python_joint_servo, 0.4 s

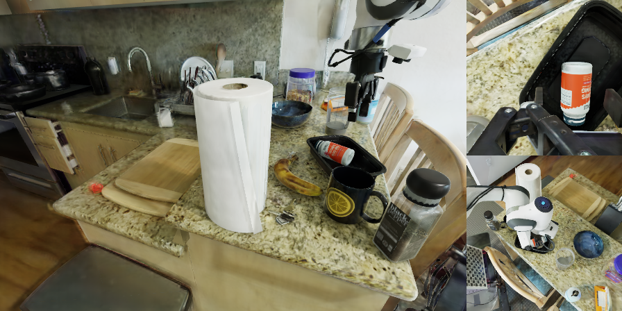R joints 6 0 -12 -113 4 106 -13, 519 -39 141, -14 8 -99, -8 99 9, 66. Camera 248 589 388, 69 -50 -52, -60 -80 -3
arm.servo_j([0.103, 0.008, -0.208, -1.979, 0.064, 1.849, -0.219])
arm.gripper.move(0.066)

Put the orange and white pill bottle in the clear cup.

arm.servo_j([0.138, 0.245, -0.183, -1.746, 0.031, 1.734, -0.142])
